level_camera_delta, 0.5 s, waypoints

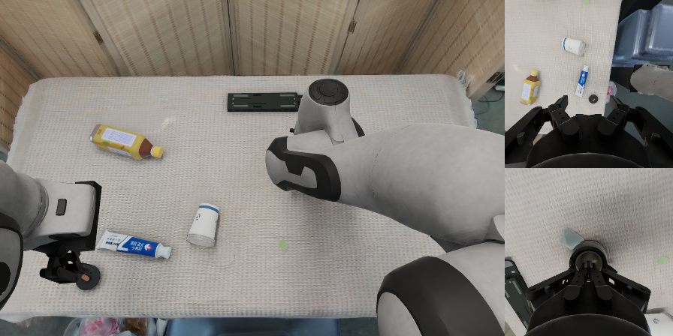R 126 793 340, 0 100 0, -25 0 -97, 1. L -295 559 99, 0 100 -1, 8 -1 -100, 85. Camera 855, -1 92 39, 100 2 0

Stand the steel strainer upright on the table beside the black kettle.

R502516499500500500499
